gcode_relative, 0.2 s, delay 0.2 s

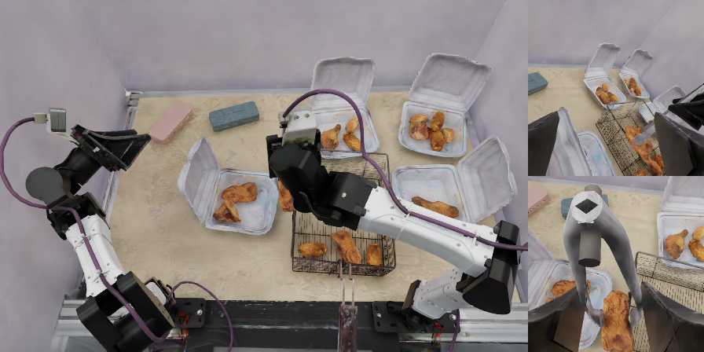R 287 -1 324, 93 19 -32, 19 -98 -2, 51. L 292 316 377, 80 -59 13, -54 -62 57, 87. Camera -157 3 986, 50 6 -87, 3 -100 -5

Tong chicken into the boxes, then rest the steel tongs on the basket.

T1 G91 G1 X-0.9 Y23.1 Z-17.2 A0.1 B-0.8 C4.8 S25.2
T2 G91 G1 X0.0 Y0.0 Z0.0 A0.0 B0.0 C0.0 S88.0
